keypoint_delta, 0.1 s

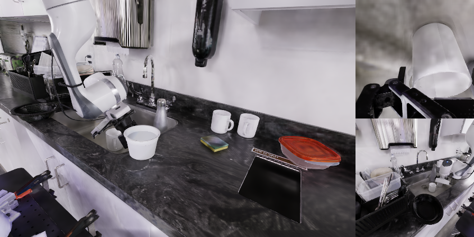R -140 423 668, 51 86 0, 6 -4 100, 88. Camera 490, 3 38 92, 100 -8 0

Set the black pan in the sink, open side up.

R484453498500500496498502505
